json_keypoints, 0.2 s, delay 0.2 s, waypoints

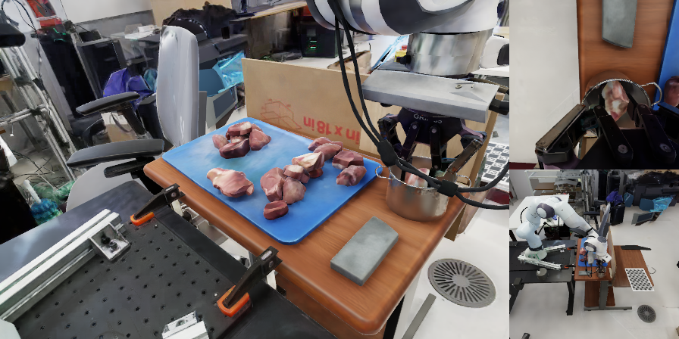R 603 -208 62, -3 0 -100, -5 100 0, 34. Camera 169 -349 358, 52 66 -54, 73 -67 -11
{"arm": {"points": [606.3, -208.5, 182.4, 604.7, -235.0, 62.3, 601.8, -181.3, 62.5]}}

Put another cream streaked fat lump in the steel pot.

{"arm": {"points": [614.6, -210.4, 177.5, 614.1, -220.0, 57.5, 613.4, -200.0, 57.6]}}
